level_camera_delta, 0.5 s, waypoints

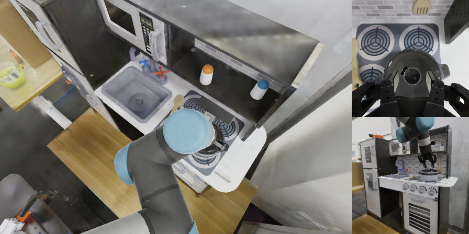R 97 551 224, 27 90 34, 78 0 -63, 47. Camera 914, 0 89 46, 100 0 0

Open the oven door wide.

R489480489502503501504
